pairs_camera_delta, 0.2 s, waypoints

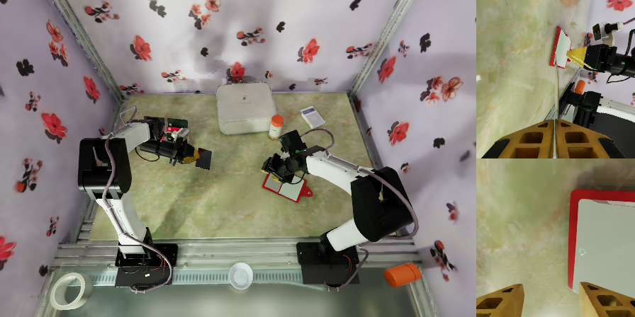R 121 58 885, -44 27 85, 79 57 23, 39. L -151 -6 846, 92 25 30, 39 -51 -76, 1. Camera 851, 0 -50 -86

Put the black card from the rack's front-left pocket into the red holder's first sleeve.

R: position x=+3 y=-1 z=-2 rotation rx=-0.1 ry=+0.8 rz=+1.1 grip=-1 | L: position x=+13 y=+3 z=-16 rotation rx=+1.1 ry=+6.5 rz=+0.2 grip=-1
